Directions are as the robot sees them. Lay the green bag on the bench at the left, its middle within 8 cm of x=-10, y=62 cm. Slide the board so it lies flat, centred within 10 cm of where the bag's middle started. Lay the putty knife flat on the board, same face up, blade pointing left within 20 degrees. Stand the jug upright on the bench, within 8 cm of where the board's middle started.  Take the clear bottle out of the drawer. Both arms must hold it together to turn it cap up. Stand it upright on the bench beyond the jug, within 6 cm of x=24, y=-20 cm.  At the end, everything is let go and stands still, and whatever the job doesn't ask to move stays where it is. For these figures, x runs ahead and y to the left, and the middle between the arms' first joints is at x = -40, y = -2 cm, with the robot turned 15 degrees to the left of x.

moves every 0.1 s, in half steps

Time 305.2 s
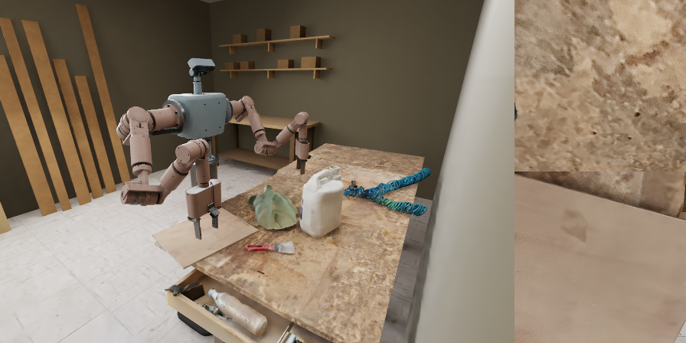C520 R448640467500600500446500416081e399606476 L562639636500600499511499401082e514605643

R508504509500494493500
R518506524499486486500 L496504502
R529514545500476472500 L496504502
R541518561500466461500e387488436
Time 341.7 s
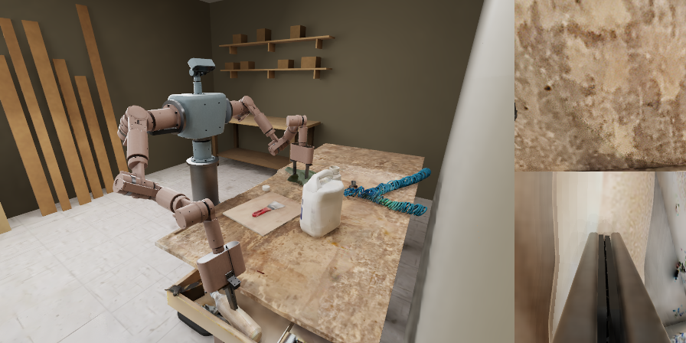C520 R478673411524594477429501429000e399595467 L560641621500600500568500426082e538600673

R489500491
R491496495
R495490497
R498484499
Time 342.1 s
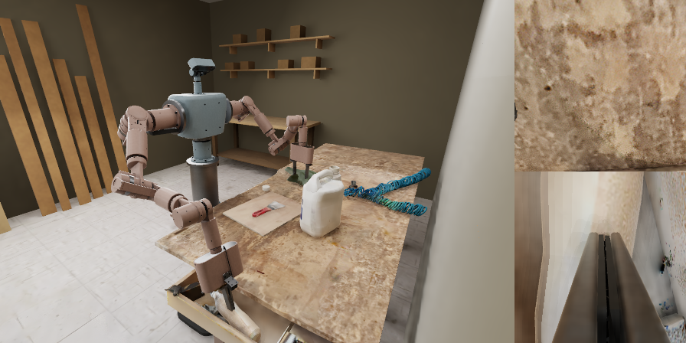C520 R476672410523595477429500429000e398595466 L560641621500600500568500426082e538600673

R500478500
R498480499
R499484497
R501492498
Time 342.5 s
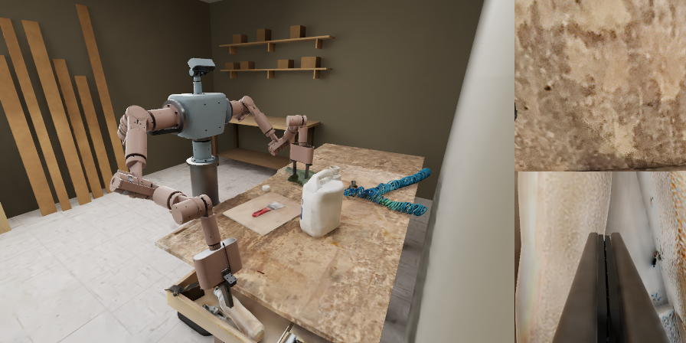C520 R475669410523595477429500429000e397594466 L560641621500600500568500426082e538600673

hold
hold
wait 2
R506500506
R513502510500504500500
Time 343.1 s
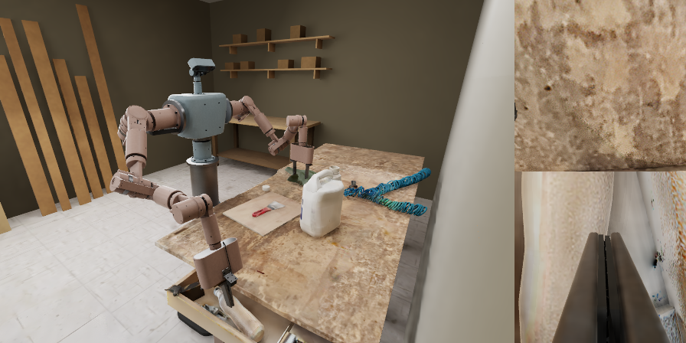C520 R476669411523595477429500430000e398594466 L560641621500600500568500426082e538600673

R522506518500508500500
R533506524500508500500
R526512520
R520514514500504500500
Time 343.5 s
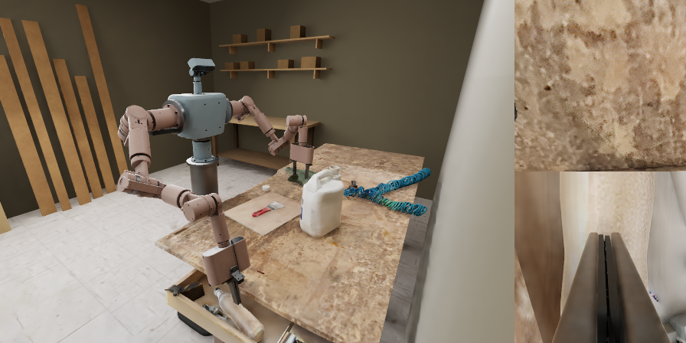C520 R481671415521595476425500434000e402594469 L560641621500600500568500426082e538600673

R508512507
R502508504
R500504500
hold
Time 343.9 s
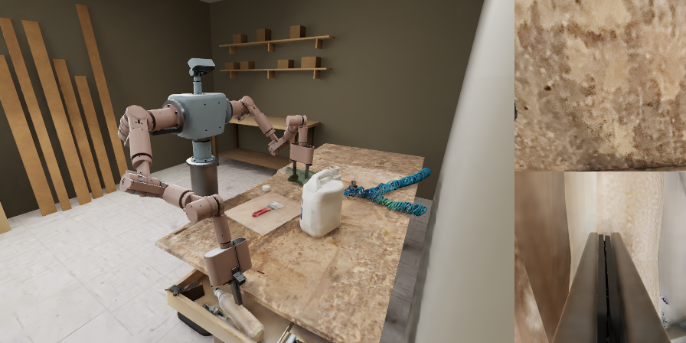C520 R482672415521595476425500434000e403594469 L560641621500600500568500426082e538600673

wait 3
R500502500
R500504500
R500506500
R502504501
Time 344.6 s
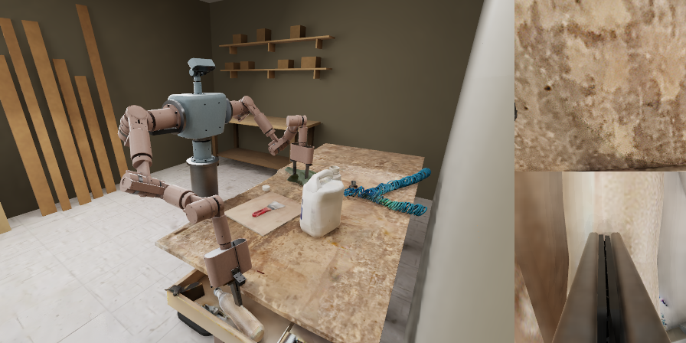C520 R482673415521595476425500434000e404594470 L560641621500600500568500426082e538600673

R502506501
R500506500
R499504502
R500500500
R500500500
R499500502
hold
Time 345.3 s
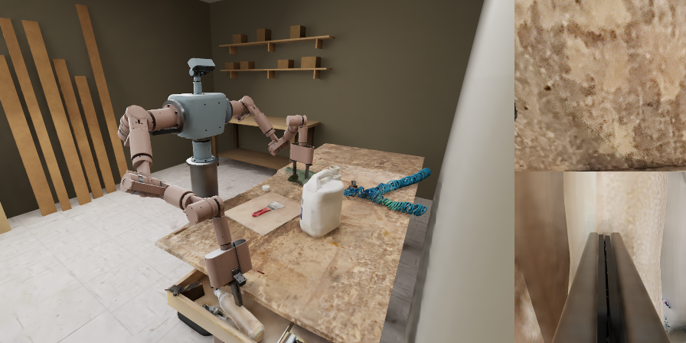C520 R482673415521595475425500434000e404595470 L560641621500600500568500426082e538600673

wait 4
R498502499
R498506499
R494504494
R487504490
R483504485
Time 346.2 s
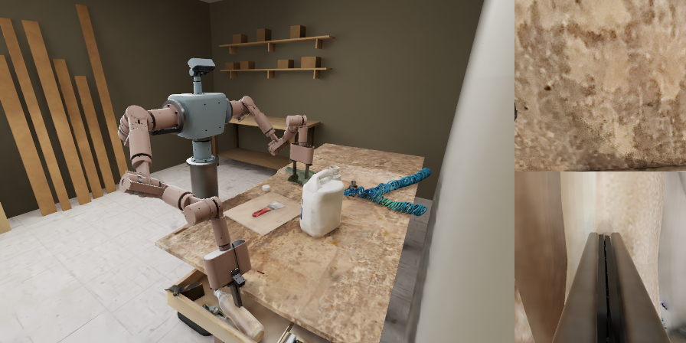C520 R481673414522595476425500434000e403595469 L560641621500600500568500426082e538600673

R480502483
R481502484
R481502484
R484500488
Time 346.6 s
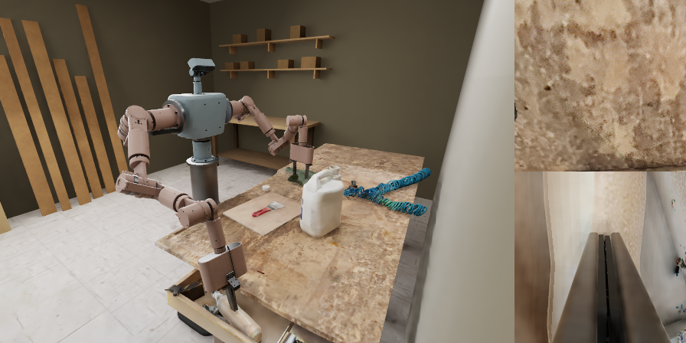C520 R478673411522594475425500434000e400595468 L560641621500600500568500426082e538600673

R487498490
R492494493
R495490497
R497484498
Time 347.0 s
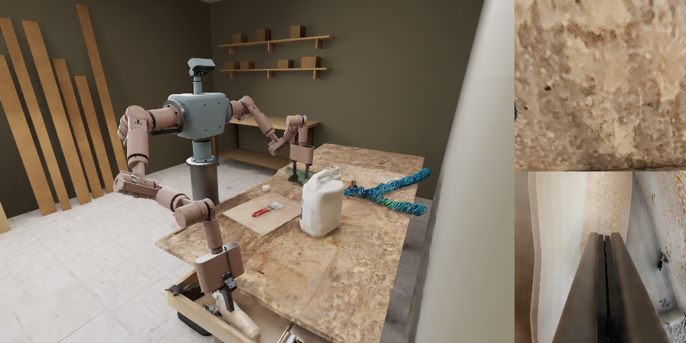C520 R475673410521595475425500434000e399595467 L560641621500600500568500426082e538600673

R498476499
R501480498
R501484498
R500490500
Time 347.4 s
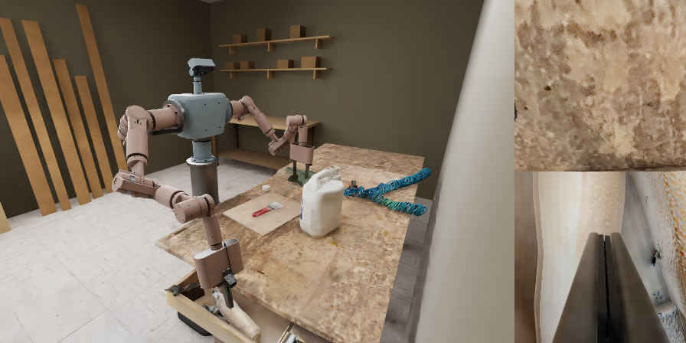C520 R475669410521595476425499434000e399594466 L560641621500600500568500426082e538600673

hold
hold
hold
R501494498502500497540
R500486500505500496540
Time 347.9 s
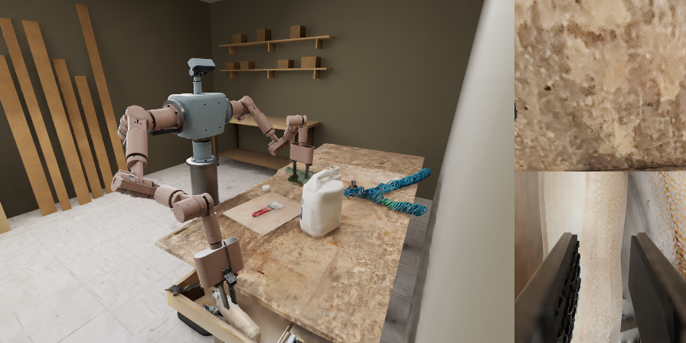C520 R475668410522595477425501434030e398594466 L560641621500600500568500426082e538600673

R497472501508502491540
R495464501513502486525
R486464501514502485510
R476470505514504485500
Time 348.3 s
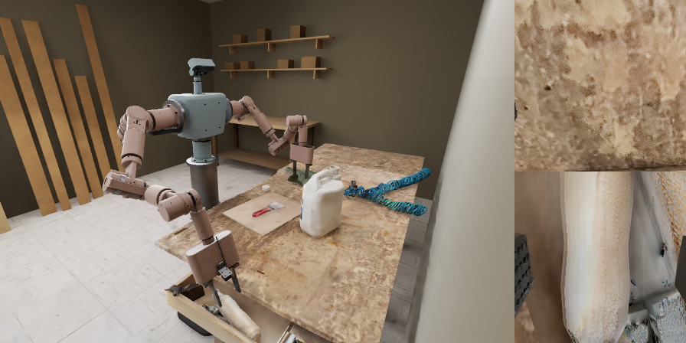C520 R474661411531594485425515436064e392594463 L560641621500600500568500426082e538600673

R477482503509502489500
R483490502506502494500
R490498501
R496500500
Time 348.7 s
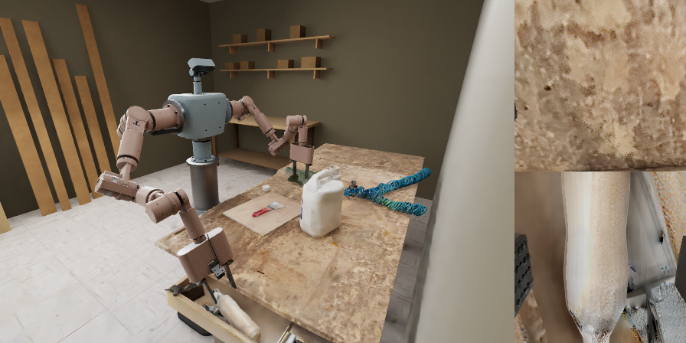C520 R471659411535593488425520437064e387595462 L560641621500600500568500426082e538600673

hold
hold
hold
R502500501499500502460
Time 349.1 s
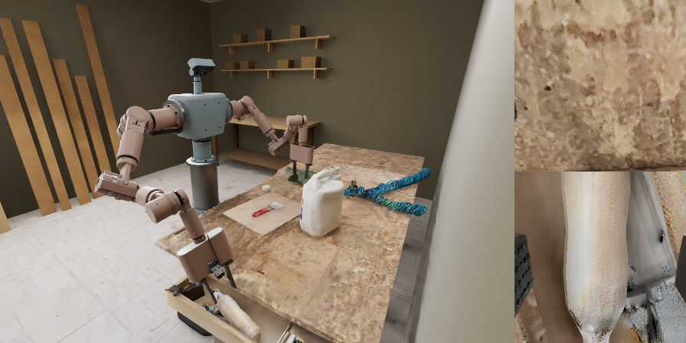C520 R471659412535593488425520437064e387595462 L560641621500600500568500426082e538600673

R506500501496500502460
R511502502494500506460
R516504505492500509472
R522500506492500509495
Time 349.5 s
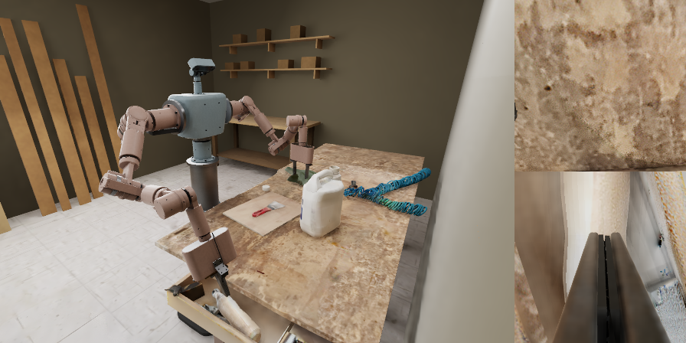C520 R473659412530594484423514437000e391594463 L560641621500600500568500426082e538600673

R524502507491500511500
R524502507489500510500
R523502509489498510500
R519512507492500509500
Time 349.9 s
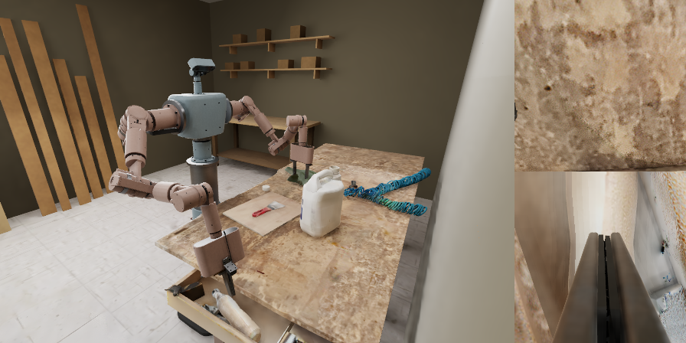C520 R477661413523595477423503437000e398593465 L560641621500600500568500426082e538600673

R518520506493500508500
R509534505
R505542503
R502540501
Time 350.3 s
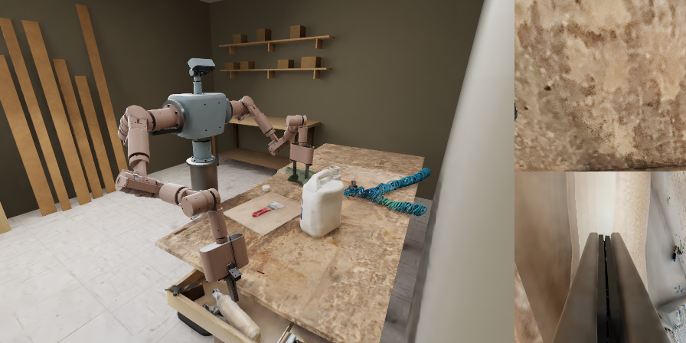C520 R479667413520595475422500437000e401594467 L560641621500600500568500426082e538600673

R501536503
R501524503
R501512503
R500504500
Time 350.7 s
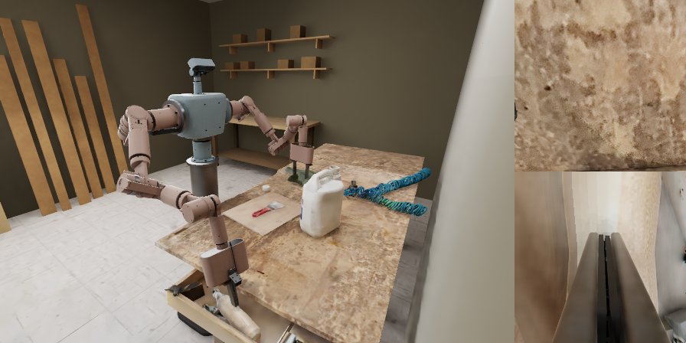C520 R479672414520595475423500437000e401595469 L560641621500600500568500426082e538600673

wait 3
R500502500
R500504500
R500504500
R502506501
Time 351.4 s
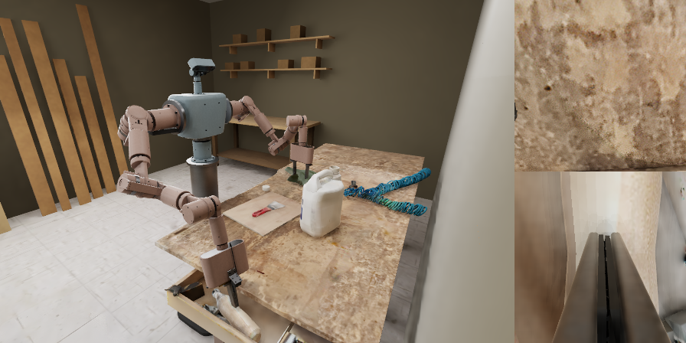C520 R479673413520595475423500437000e401595469 L560641621500600500568500426082e538600673

R500506500
R500504500
R500504500
R500506500
